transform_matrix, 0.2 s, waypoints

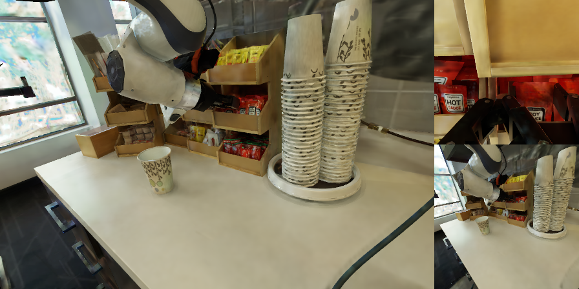R 701 -120 193, 91 -3 -41, -3 -100 1, 45. Camera 206 -510 342, 67 63 -39, 65 -75 -11
matrix: 0.409 -0.026 0.912 0.701 -0.006 -1.000 -0.026 -0.120 0.912 0.005 -0.409 0.193; gripper: 0.045

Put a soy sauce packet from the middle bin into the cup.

matrix: 0.334 -0.027 0.942 0.689 -0.007 -1.000 -0.026 -0.123 0.943 0.002 -0.334 0.208; gripper: 0.030
